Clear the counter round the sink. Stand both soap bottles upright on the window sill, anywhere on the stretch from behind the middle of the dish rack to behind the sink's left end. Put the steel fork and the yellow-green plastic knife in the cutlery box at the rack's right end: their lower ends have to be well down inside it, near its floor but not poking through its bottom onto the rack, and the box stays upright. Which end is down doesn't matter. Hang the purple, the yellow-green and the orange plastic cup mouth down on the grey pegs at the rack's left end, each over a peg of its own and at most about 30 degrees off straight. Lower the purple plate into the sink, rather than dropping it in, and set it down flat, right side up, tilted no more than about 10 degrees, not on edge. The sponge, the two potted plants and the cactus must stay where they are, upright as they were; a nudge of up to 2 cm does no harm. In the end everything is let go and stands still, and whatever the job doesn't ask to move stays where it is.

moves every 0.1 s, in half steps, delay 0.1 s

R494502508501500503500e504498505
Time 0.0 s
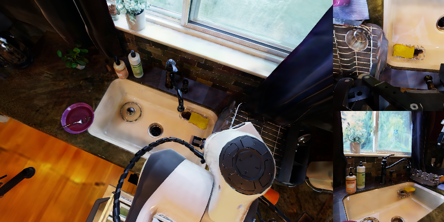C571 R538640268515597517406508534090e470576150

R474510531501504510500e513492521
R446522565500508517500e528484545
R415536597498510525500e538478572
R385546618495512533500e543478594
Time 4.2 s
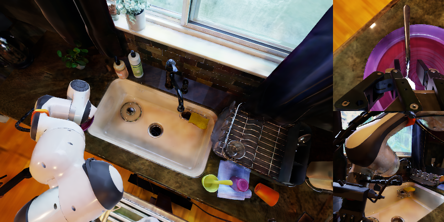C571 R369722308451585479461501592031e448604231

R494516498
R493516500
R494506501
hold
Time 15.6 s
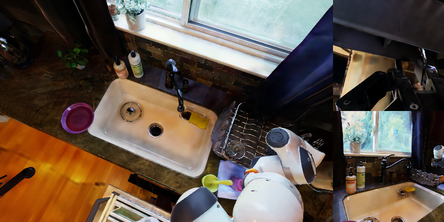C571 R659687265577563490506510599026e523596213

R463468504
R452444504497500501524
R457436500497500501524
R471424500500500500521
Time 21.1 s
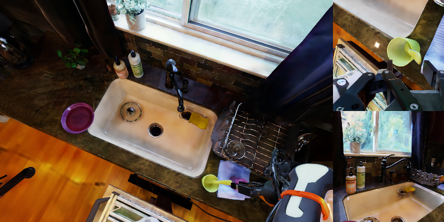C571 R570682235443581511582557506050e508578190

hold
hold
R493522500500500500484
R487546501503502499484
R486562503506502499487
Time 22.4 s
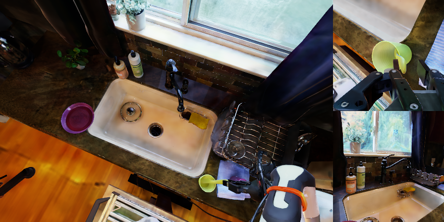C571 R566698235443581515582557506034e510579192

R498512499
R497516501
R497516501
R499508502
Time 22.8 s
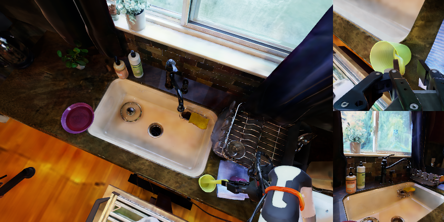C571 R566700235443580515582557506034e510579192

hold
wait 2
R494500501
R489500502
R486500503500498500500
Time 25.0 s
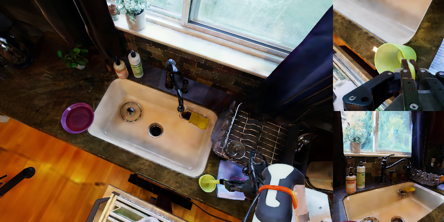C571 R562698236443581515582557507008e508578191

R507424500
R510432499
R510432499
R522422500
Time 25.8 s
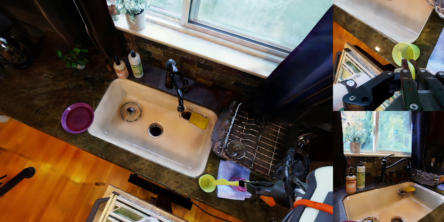C571 R572665237443581515582556507008e505576187

R542430506
R522464503
R507488500
R497504501
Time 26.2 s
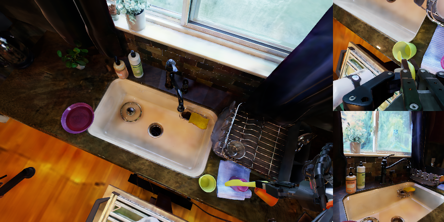C571 R578654238443581514582557507008e509579189

hold
hold
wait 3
R527494503499508494492
R552488506497514486492
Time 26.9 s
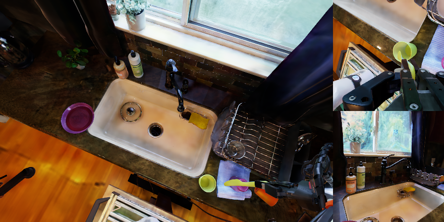C571 R579654238443581515582556506008e510579190

R570484506497518483492
R568486507497518483492
R571488509497520483492
R569486508497520483492
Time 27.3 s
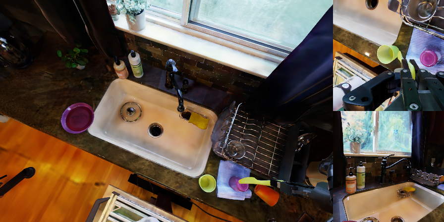C571 R592651240456588519589546494008e511580190

R569484508497518483492
R572486508498518482492
R572486508498520482492
R569486505495520482492
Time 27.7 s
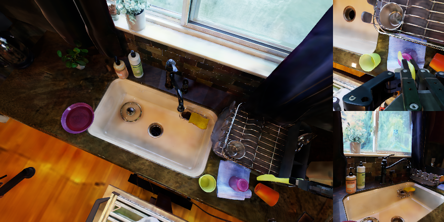C571 R607648241471593523592534480008e514581192

R570486506495518482492
R570486506495518482492
R572486505497520483492
R570484504495520482492
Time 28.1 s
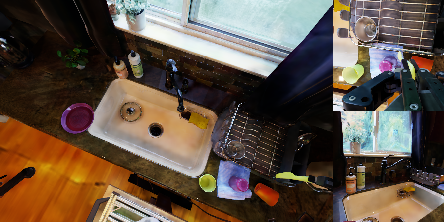C571 R621644243486596524592522467008e517583193

R570486506495518482492
R572488508495518482492
R572500505495520482492
R570510504495520482492
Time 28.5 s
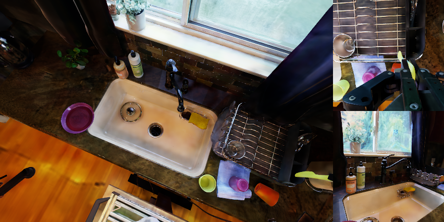C571 R636641244502597522588509453008e520586196

R552538506497514486492
R537558503497508491492
R518572498499504494492
R508570498
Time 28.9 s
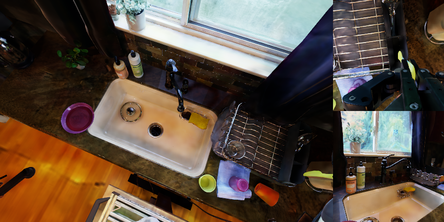C571 R645650245512597520584501446008e523588199

R500568500
R500568500
R502566501
R502558501
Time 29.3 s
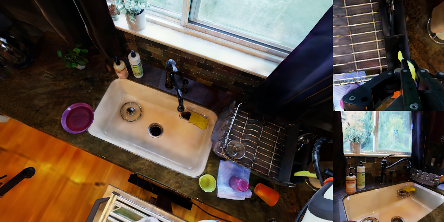C571 R645664245512597520584500445008e523588199

R502542501
R500532500
R503528499
R503526499
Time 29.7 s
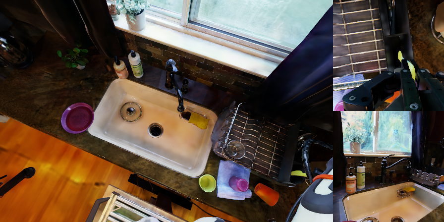C571 R645673245513597520584500445008e523589200

R502520501
R502512501
R502512501
R503516499
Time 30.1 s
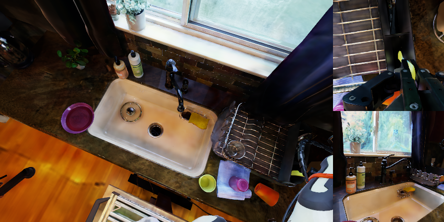C571 R645676245513597520584500445008e524590201

R503518499
R503516499
R502508501
hold
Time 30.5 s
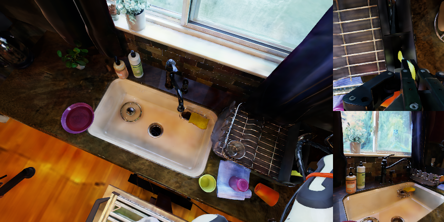C571 R646679245513597520584500445008e524590201

hold
hold
R501502498500500500526
R500502500500500500526
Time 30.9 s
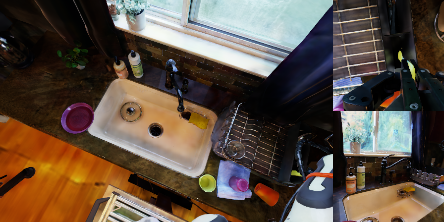C571 R646679245513597520584500445009e524590201

R500500500500500500525
R500500500500500500515
R497474493500500500505
R494450491
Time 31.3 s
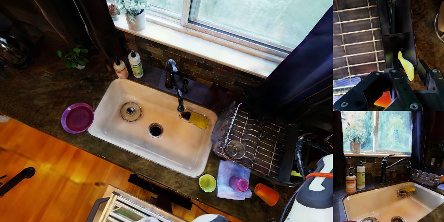C571 R646679245513597520584500445034e524590201

R489424488499500502540
R489422488499502502540
R494414491497502501540
R496406492497500501540
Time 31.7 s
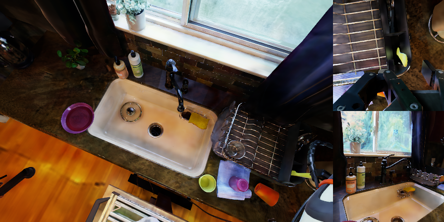C571 R645664243513597521584500445052e521587198

R494410494499500502533
R497426493499500502523
R499466494497500501513
R498490499
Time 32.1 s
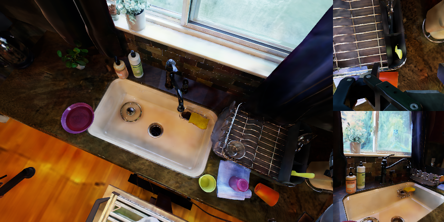C571 R644648242513597521584500446089e520586197

R500506500
hold
hold
hold
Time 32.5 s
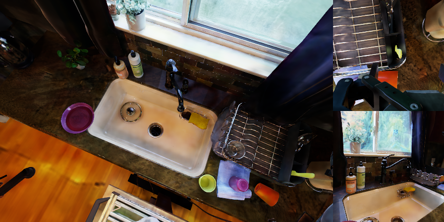C571 R644648243513597520584500445090e520586197

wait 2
R495504497e498498499
R486518493499498502500e492494494
R471540490495494504500e483486489
R456560487493490503500e474482485
R442572485492486504500e466476479
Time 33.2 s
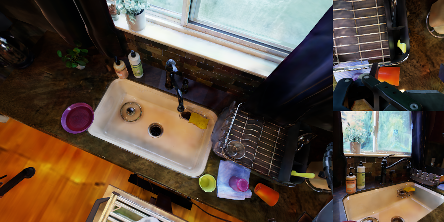C571 R640653241510598517585500448090e518584195

R426582481492482504500e459472475
R413586482491478503500e454472471
R400592483489476502500e450472471
R392590485489474502500e448474470
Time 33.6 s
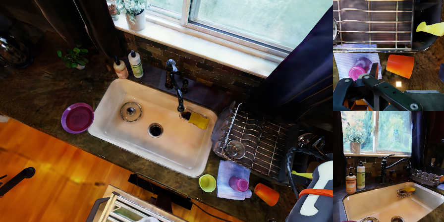C571 R624670237504599511592501460090e510579191

R391584482489474502500e450478471
R396578483490474501500e453482473
R404568481490474501500e457484474
R416554485493478500500e464488478
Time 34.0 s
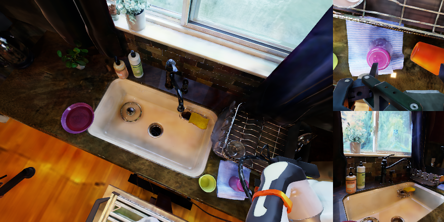C571 R601687234500600503598500479090e501575186

R438538487496484499500e472492484
R465522491498490499500e483496489
R488508497e495498497
hold
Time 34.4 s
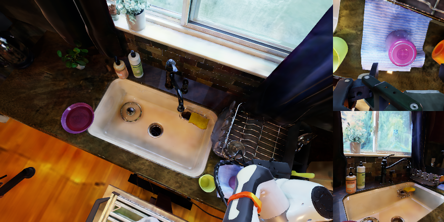C571 R590694232500600500599500489090e496574183

hold
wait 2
R500526500
R499550502
R502566504
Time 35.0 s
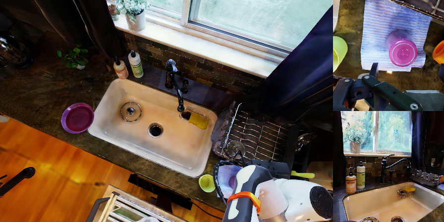C571 R590697231500600500599500489090e497574184

R503554507
R501536503
R499528502
R501526503
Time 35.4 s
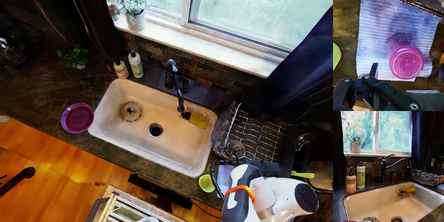C571 R590707232500600500599500489090e502576187

R502524504
R501520503
R501512503
R501512503
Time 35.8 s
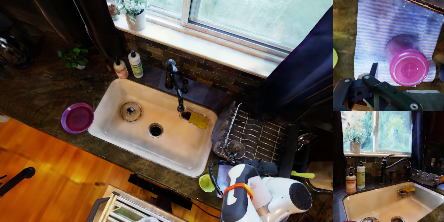C571 R590711232500600500599500489090e504577189

R501514503
R501518503
R501514503
R501506503
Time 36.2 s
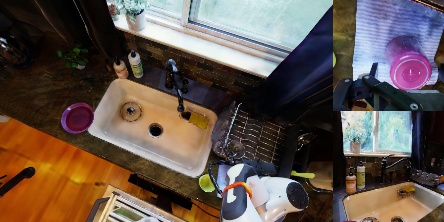C571 R590714232500600500599500489090e505577190

hold
hold
hold
hold
hold
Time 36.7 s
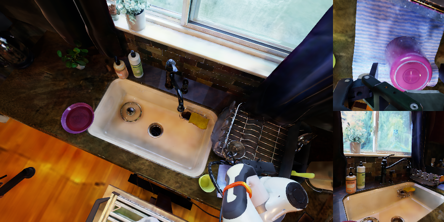C571 R590714232500600500599500489090e505577191

R500502500500500500460
R500500500500500500460
R500500500500500500460
R500500500500500500460
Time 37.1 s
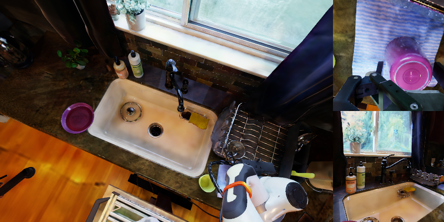C571 R590714232500600500599500489071e505577191

R500500500500500500460
R500500500500500500460
R500480500500500500460
R500460500500500500460
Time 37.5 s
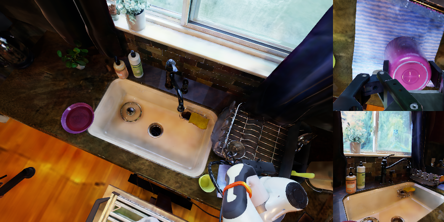C571 R590714232500600500599500489061e505577190

R498442499
R498444496
R499434494
R501420496
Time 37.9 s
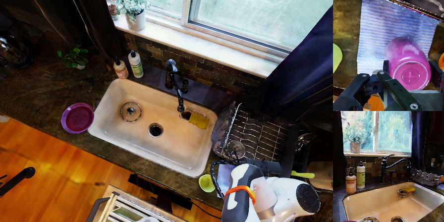C571 R590704233500600501599500490061e500575186

R498400496
R498398496
R498400496
R498400499
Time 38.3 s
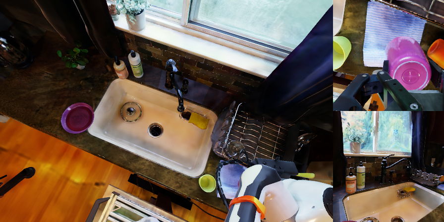C571 R590684232500600501599500490061e492573180

R497412498
R498426496
R499464497
R499490497
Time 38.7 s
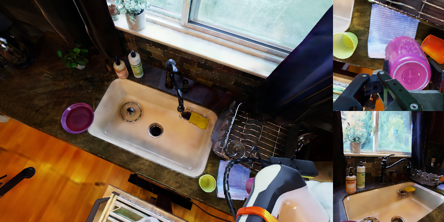C571 R590667232500600501599500490061e488572176

R499506497
hold
hold
hold
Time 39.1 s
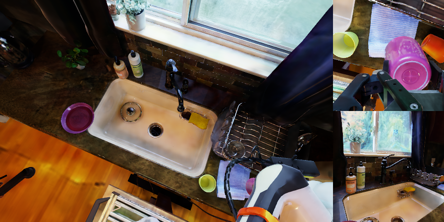C571 R590667232500600500599500490061e488572176

hold
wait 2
R497498527500494500490
R496496553500488500490
R495498572499484502490
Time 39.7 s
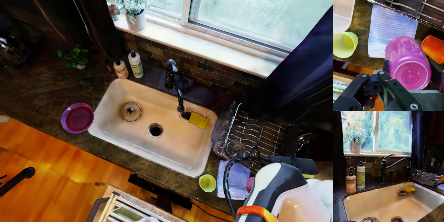C571 R589666235501600500600499492061e488572177

R496500570501484503490
R499498567502484501490
R496496570502482501490
R496498570499482502490
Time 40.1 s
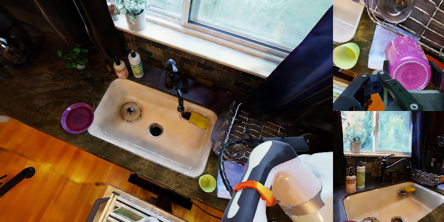C571 R588666250501600500600499505061e492573183

R496498570499484502490
R497498568502484501490
R495496569502484501490
R496498567501484503490
